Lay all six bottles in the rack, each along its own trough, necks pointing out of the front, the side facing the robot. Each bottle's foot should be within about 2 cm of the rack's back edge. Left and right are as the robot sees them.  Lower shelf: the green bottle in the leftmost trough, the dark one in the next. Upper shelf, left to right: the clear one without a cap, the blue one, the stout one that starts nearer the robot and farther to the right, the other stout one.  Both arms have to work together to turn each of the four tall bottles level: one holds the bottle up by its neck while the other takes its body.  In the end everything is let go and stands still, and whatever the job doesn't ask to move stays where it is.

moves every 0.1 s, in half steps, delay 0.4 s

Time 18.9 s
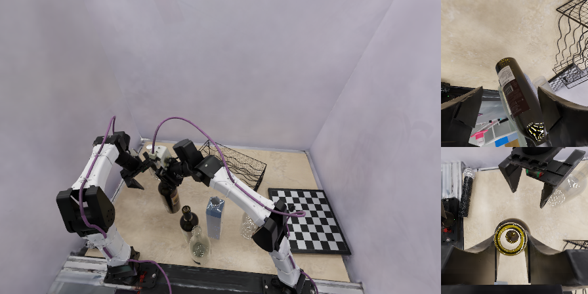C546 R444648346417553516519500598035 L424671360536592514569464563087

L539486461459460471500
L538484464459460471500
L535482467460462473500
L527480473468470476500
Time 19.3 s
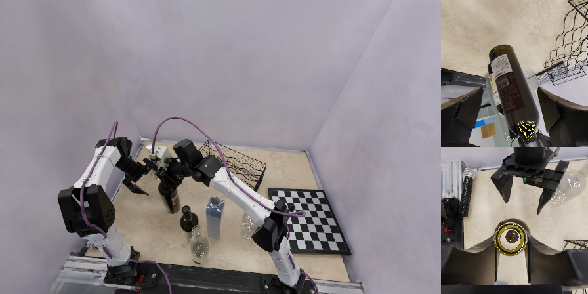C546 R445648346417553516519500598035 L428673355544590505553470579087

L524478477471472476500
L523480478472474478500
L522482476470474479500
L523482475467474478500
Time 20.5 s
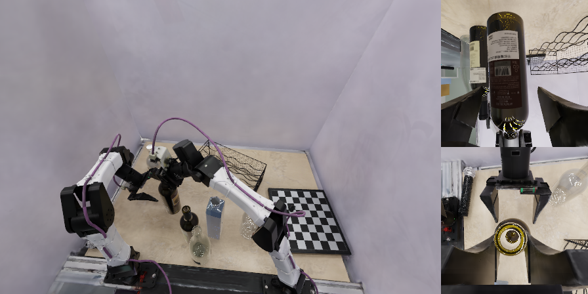C546 R445649345417553516519500598035 L437674349562578492520495598087

L505488491495496494500
L504492494
L501494497
hold
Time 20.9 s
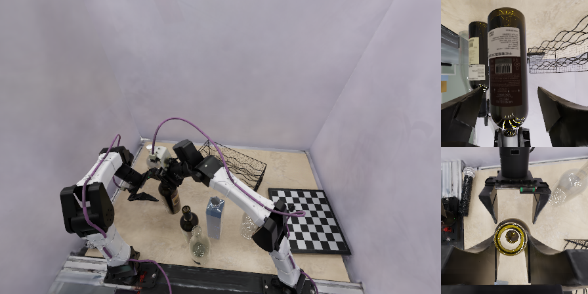C546 R445649346417553516519500598035 L437672348564576491518497598087

hold
hold
L522496496
L547494492502502504500
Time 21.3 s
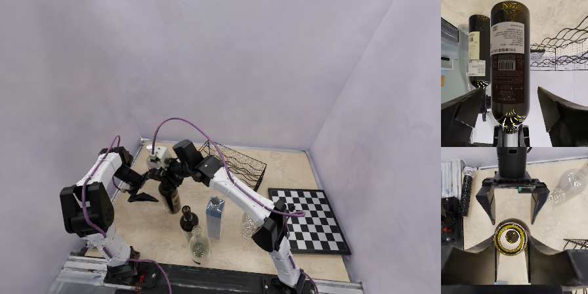C546 R445649346417553516519500598035 L438672347566574490516499599087

L567492492
L576490496
L565494501
L555498507
L540502509
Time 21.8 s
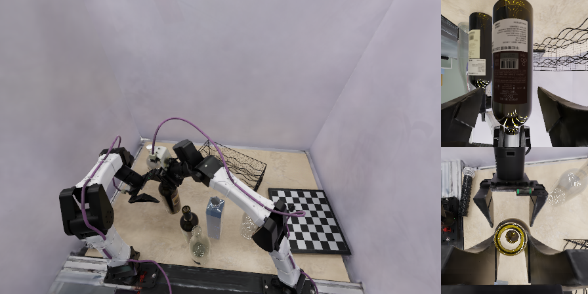C546 R445649346417553516519500598035 L441671345566574489516501599087

L532502511504496503500
L520502513
L512502512
L502504513
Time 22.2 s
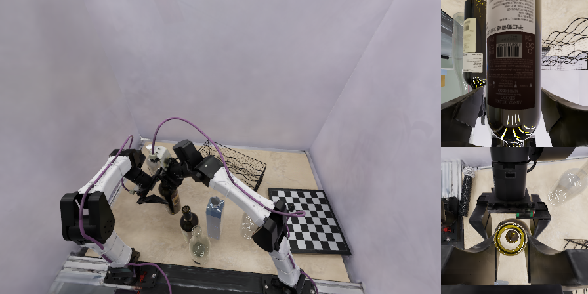C546 R445649346417554516519500598035 L450669343565575488517501598087

L495506513507502501500
L496506511507502501500
L498506510507502501500
L498506510507502501460
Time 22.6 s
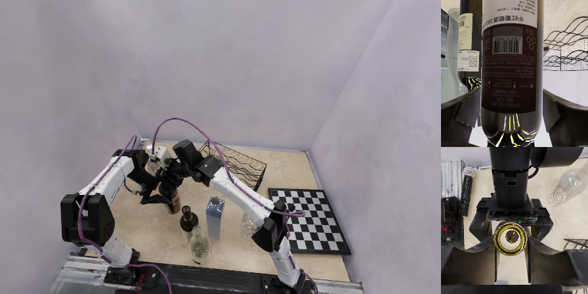C546 R445649346417554516519500598035 L453669343565575489515502599087

L499506512507502501460
L498506510507504501460
R502498504 L499504507504504500460
R502498504 L499504507504504500460
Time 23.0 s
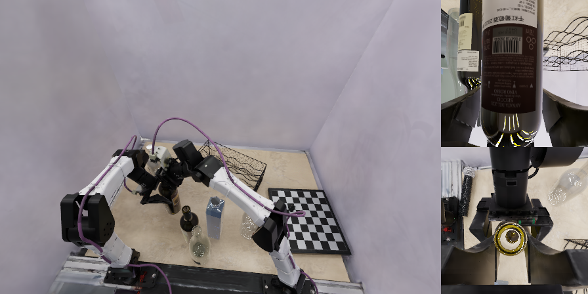C546 R445649345417554516519500598035 L453669344565575489515502599083

R502498504 L499504507504504500460
R502498504 L499504507
R502498504 L499504507
R502498504 L500504504
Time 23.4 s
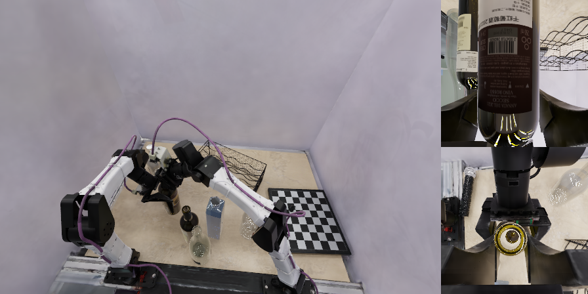C546 R444649345417554516519500598035 L453669344565575489515501599074

R502498504 L500504504
R500504500504502503490 L495496503503502505490
R496510497506504504490 L489488501505504511490
R491510491511510508490 L479480499512510521490
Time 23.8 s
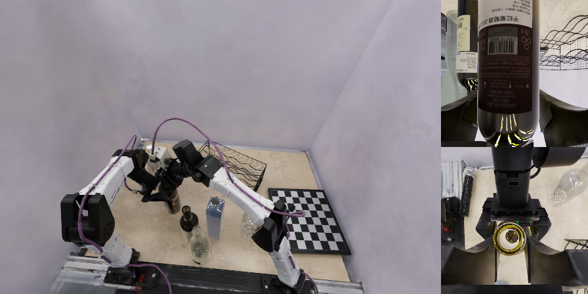C546 R444649345417554516519500598034 L453669344565575490516500599074

R488506486516516510490 L473468495519516526490
R487504478518522509490 L466464490525520532490
R484506472517524507490 L463468483527520536490
R483510466515526504490 L458468483529520537490
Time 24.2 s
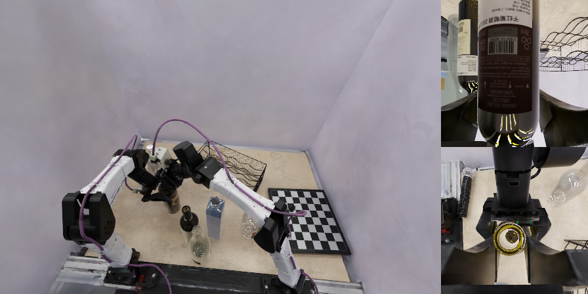C546 R444650346416552518520499598034 L452670345563577490518498598074

R482510464515526504490 L456466484533518540490
R483506466515526504490 L456460488537518540490
R484508468513526505490 L457458490537518540490
R484508468512526505490 L458458492540518541490
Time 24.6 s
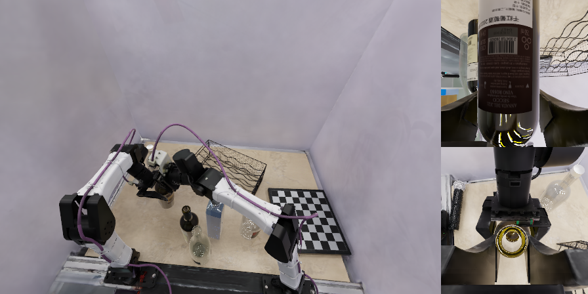C546 R442647344415541532530489595033 L447669345552585492529491595074

R485510469510526506490 L459458493540518541490
R489510468510526506490 L460456495540518541490
R489506468508526507490 L459452498540518541490
R490504465506526508490 L459450498540518541490
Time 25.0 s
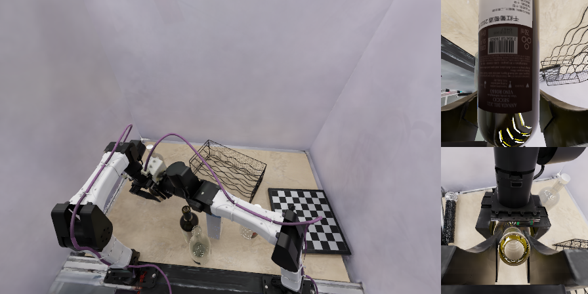C546 R439644340417532546542481589033 L442666343536593499540485590074

R490506462504526509490 L457450499541518542490
R491504460503526512490 L456450497541518542490
R493502459504526513490 L454450498542518544490
R494498456503526514490 L453448503544518545490
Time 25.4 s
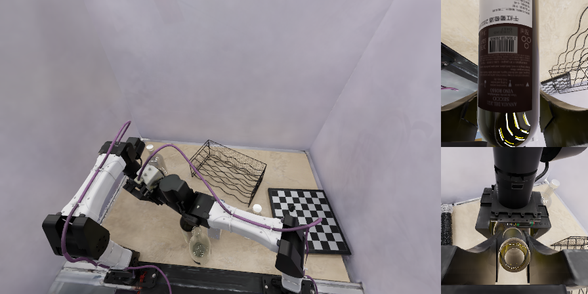C546 R437641336422524558553478582032 L437663341521598507552483584074

R494496456502526517490 L450448507545518547490
R494494456501528520504 L447446510546518549490
R491496455500528522500 L443446515547516551490
R493502468500522518500 L449456523541510542490
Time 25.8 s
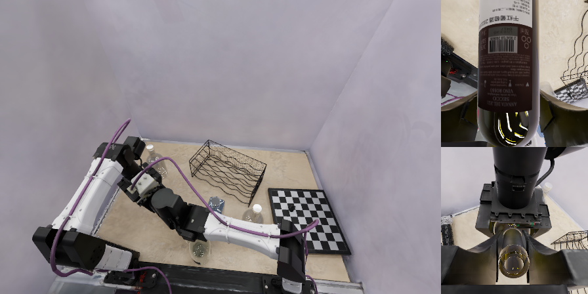C546 R435639331427515567564479574031 L433660338506599516564484575074

R491508473498522519500 L445456529542508544490
R487512478498522519500 L443456534544506545490
R485512478498522519500 L442456537544506545490
R485510478498522519500 L442452537546506544490
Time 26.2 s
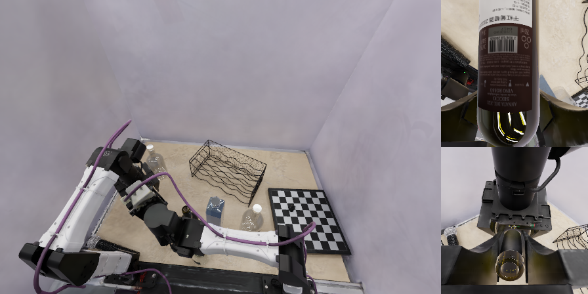C546 R434635324433507574572483567029 L430656334495596526576486564074

R486512480499520516500 L447452537544504541490
R485514483498520514500 L450454538544504541490
R486514485497518512500 L450454540545504538490
R485514483499516512500 L452452539546504535490
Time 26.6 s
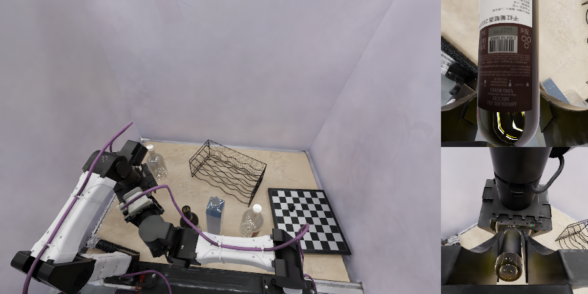C546 R434634321438502579578487561029 L428654332489594531581490558074

R484512486498514510500 L455450540545502533490
R488512490497512508500 L458452543544500530490
R491512495496510506500 L462456545542498526490
R492514497497508504500 L465460546539496521490
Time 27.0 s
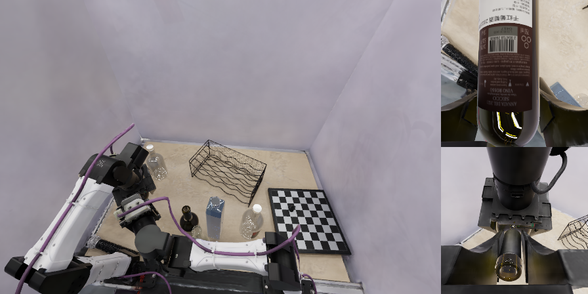C546 R432633318444496583583493556029 L426652331482591538585496552074

R492514497496506502500 L467460545539496521490
R492514497496506502500 L466460544536494520490
R492514497496506502500 L466460544536494520490
R492512497496504502500 L467460541536494518490
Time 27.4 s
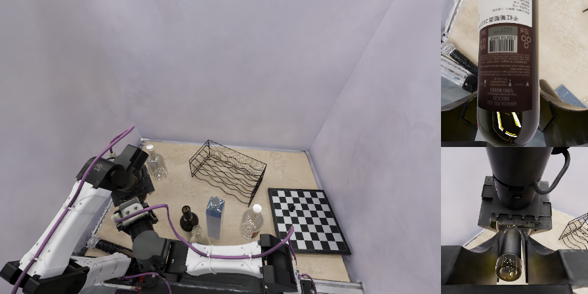C546 R431633317447493585585496552029 L425651331479588542588498548074

R495514498 L470466539531492518490
R497518499 L476472536525492515490
R499520498497502495500 L479478535520492514490
R497520499497500495500 L480480532520492513490
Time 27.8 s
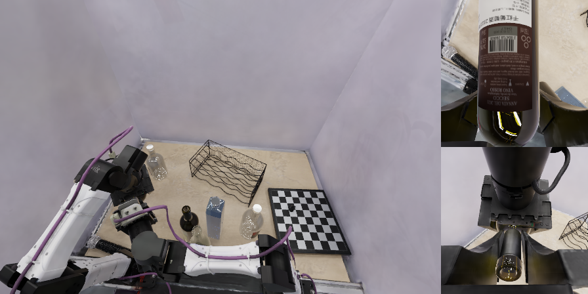C546 R431632317449492586586497551029 L424650332478586546588498547074

R496520497497500495500 L482482531517492512490
R496520497498500492500 L481482529516490510490
R496520497498500492500 L480482528516490510490
R496518497498500492500 L482484527515490508490
